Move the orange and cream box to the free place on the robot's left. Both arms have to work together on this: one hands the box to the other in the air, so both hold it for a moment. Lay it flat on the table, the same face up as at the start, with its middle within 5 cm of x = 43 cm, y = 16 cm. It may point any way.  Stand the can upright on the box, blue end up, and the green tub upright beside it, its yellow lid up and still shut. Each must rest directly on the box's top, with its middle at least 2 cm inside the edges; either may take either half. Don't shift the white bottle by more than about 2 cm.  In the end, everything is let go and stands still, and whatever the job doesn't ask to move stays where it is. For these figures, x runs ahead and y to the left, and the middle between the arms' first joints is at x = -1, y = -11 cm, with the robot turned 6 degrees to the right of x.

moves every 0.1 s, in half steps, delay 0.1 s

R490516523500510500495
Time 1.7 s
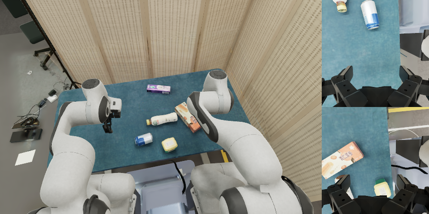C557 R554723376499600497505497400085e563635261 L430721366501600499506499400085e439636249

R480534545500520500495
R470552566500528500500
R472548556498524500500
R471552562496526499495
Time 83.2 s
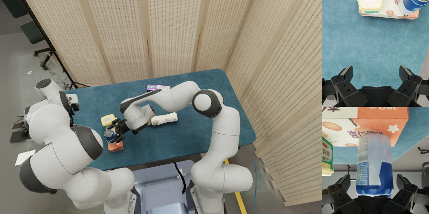C557 R413764370417549474529499404085e551666365 L367737382500600500536500407085e429628291

R570460520
R588448520
R601432514
R610422509498496498500
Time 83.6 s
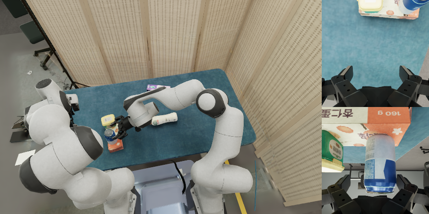C557 R420759376415547477527501404085e556662362 L367737382500600500536500407085e429628291

R617410504497494495500
R624404500497494491500
R600436487498494487500
R576472475497494485500
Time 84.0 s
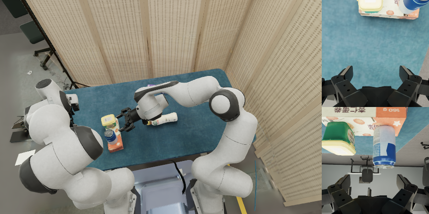C557 R433743382413543477526503404085e565651354 L367737382500600500536500407085e429628291

R549504462497494483500
R532514459494492487500
R525514464494494489500
R524510470494494491500
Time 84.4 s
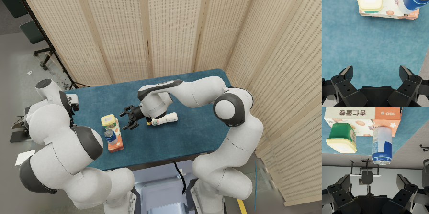C557 R436743380415546477528502404085e567645347 L367737382500600500536500407085e429628291

R522508478495496491500
R517504487497498493500
R509500495
hold
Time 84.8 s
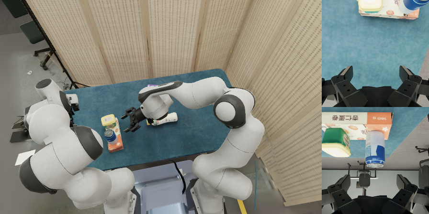C557 R439744377417549474529499404085e567644345 L367737382500600500536500407085e429628291

hold
hold
hold
hold
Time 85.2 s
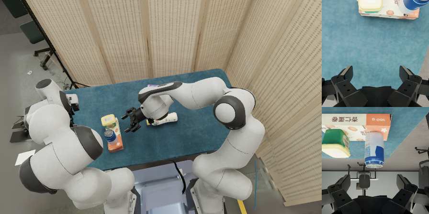C557 R439744377417550474529499404085e566643344 L367737382500600500536500407085e429628291

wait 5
L510520522500510488489
L521538544500520478489
L520540546500520476492
L520548560499526471489
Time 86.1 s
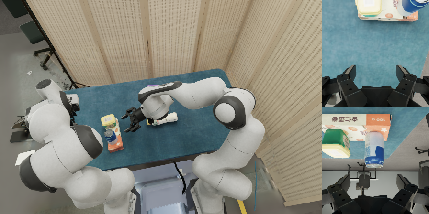C557 R439744377417550474529499404085e566643344 L370740384504600500531499405074e428628293

L520552571498530467490
L516540562497524471490
L516544568496526467487
L522548573496530465489
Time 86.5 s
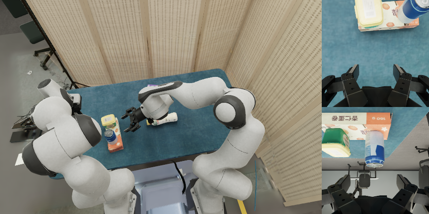C557 R439744377417549474529499404085e567643344 L373747392517598498519495402061e424631305

L517538564497526469492
L520544573500528467489
L527550578498532463489
L523538567500526467492
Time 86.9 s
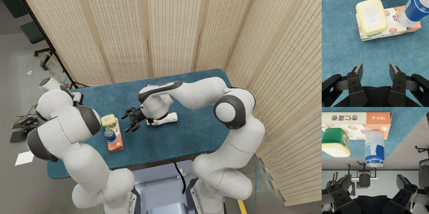C557 R438744377417549474529499404085e567643345 L376753398528596494507492401045e420635316

L522546573500528465489
L523548577501530462489
L519538566502524466489
L519544574500526464486
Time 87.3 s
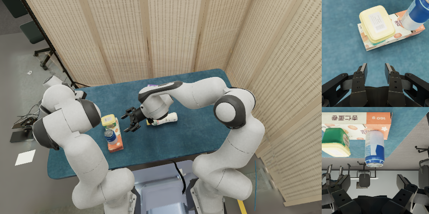C557 R438744377417549474529499404085e567643345 L380761407541590488491491401030e415644329

L523548579501530460490
L520536569502524464492
L521544577503526462489
L525548579503528458489
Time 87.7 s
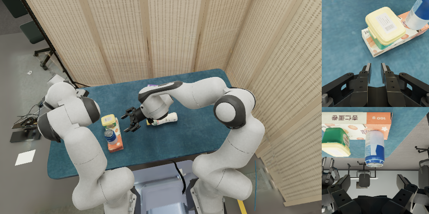C557 R438744377417549474529499404085e567643345 L383767414550584481478491403020e410654339

L520536571504524464489
L527546564504524464487
L537556555504522464492
L535542545504518468495
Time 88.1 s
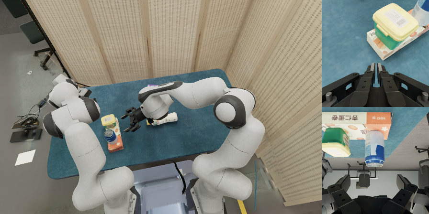C557 R439744377417549474529499404085e567643345 L388775420558577474465494406001e405666347

L538544529505512474500
L541540511505506481500
L547536498505504485500
L552536491506502487499
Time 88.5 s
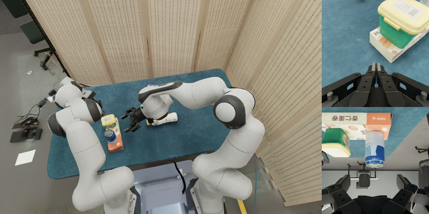C557 R438744377417549474529499404085e567643345 L393783421562572469460495408001e403674351

L555538487508500489499
L556540483508498491499
L546524482507498493499
L536506482507498493499
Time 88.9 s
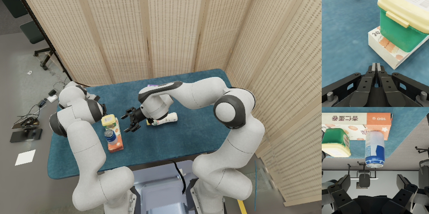C557 R438744377417549474529499404085e567643345 L399790418563571469459495409001e404674352

L500500500500500500499
hold
hold
L499500504
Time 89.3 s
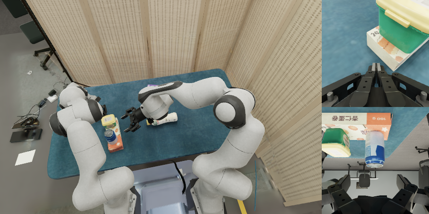C557 R438744377417549474529499404085e567643345 L399790417562572469460495409001e405674352

L506498503
L514494500
L520492500
L527490497
L526490490
L523490486
L517490483
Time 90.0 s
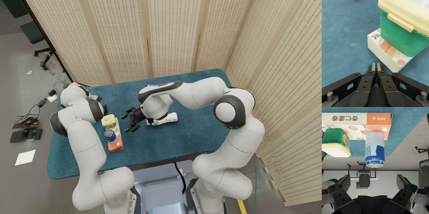C557 R438744377417549474529499404085e567643345 L401790417562571467459494409001e406673352

L513490482
L512490480
L512490480
L511490486
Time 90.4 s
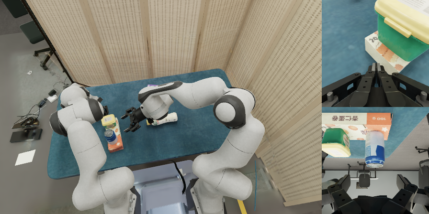C557 R438744378417549474529499404085e567643345 L402790415562571467459494409001e406672351

L510490488
L510490490
L510492492
L506488503
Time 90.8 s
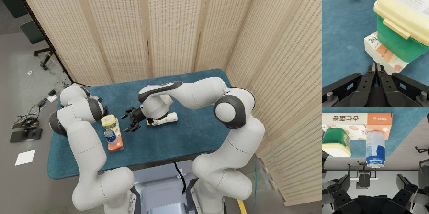C557 R438744378417549474529499404085e567643345 L402790414562572468460494409001e406671351

L503484515
L484464532
L467446549
L445420559
L426406562
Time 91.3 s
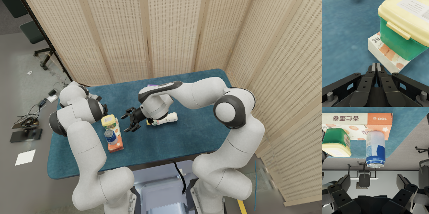C557 R438744378417549474529499404085e567643345 L400786418561573469460495409001e406671351

L412402562
L406406563
L431440547
L458474531
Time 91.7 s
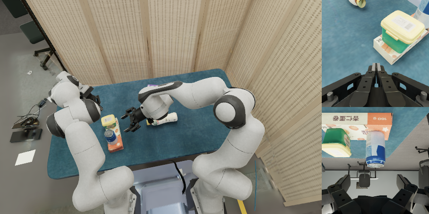C557 R438744378417549474529499404085e567643345 L388768426562573470460496408001e402674350

L483500517
L496510510497502495499
L499508506
L499500506
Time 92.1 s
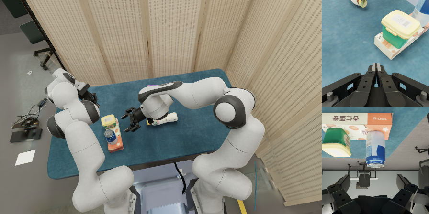C557 R438744378417549474529499404085e567643345 L386769428562572469460496408001e400678352

L497494508
L496490510
L494490509
L495492505
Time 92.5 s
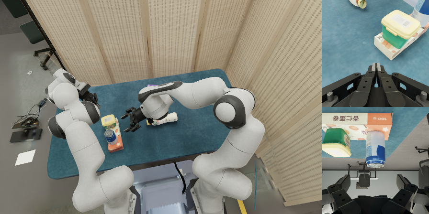C557 R438744378417549474529499404085e567643345 L386769429562571468459495409001e399681352

L498496502
hold
L503502496
L503504496
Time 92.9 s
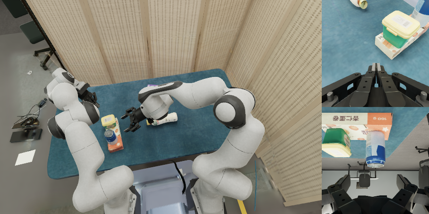C557 R438744378417549474529499404085e567643345 L385768429563571469460496409001e399681352

L502502498
hold
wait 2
L500500498500500502540
L500500498500500502540
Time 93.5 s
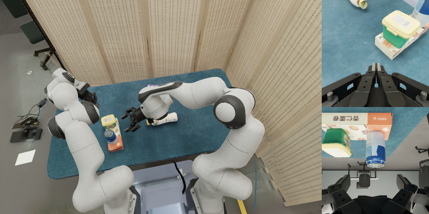C557 R439744378417549474529499404085e567643345 L385768429563571469459496409004e399681352

L502500498500500502540
L502500498500500500540
L502500498500500500540
L502500500500500500540
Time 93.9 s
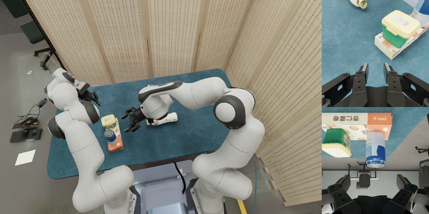C557 R439744378417549474529499404085e567643345 L385769429563571469459495409037e399681352

L502498500500500500540
L502498500500500500539
L502498500500500500531
L500498500500500500523
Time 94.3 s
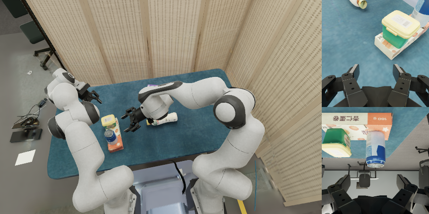C557 R439744378417549474529499404085e567643345 L385769429563571469459495409071e399681352

L500498500500500500515
L500498500500500500506
hold
hold
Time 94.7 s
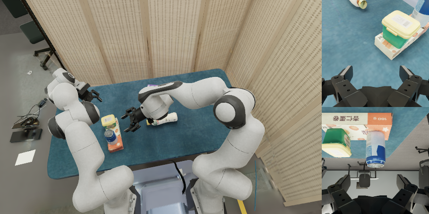C557 R439744378417549474529499404085e567643345 L385769429563571469459495409085e399681352

hold
hold
hold
hold
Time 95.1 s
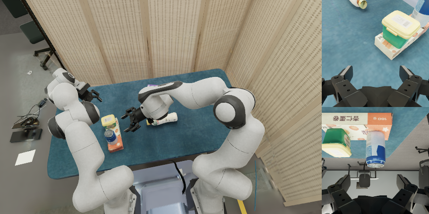C557 R438744378417549474529499404085e566643345 L385769429563571469459495409085e399681352

hold
hold
hold
hold
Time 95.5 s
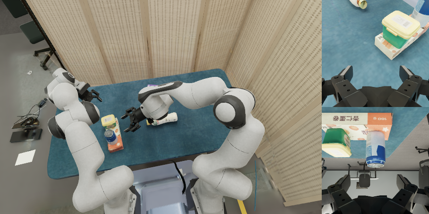C557 R438744378417549474529499404085e566643345 L385768429563571469459496409085e399681352

hold
hold
hold
hold
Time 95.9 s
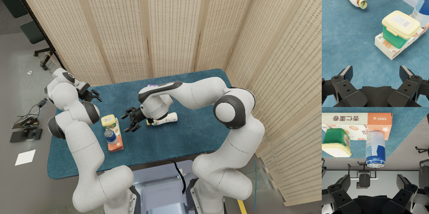C557 R438744378417549474529499404085e566643345 L385768429563571469459496409085e399681352

done
